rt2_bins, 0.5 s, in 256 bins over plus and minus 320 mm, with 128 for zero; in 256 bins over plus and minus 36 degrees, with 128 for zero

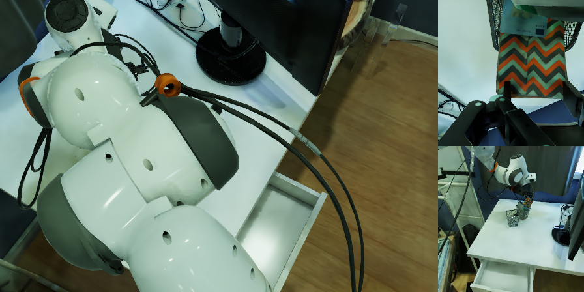R 678 429 161, 40 16 -90, -36 93 1, 59. Camera 38 96 1051, 44 3 -90, 7 -100 0

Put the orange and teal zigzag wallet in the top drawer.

0 132 130 138 128 128 128 198
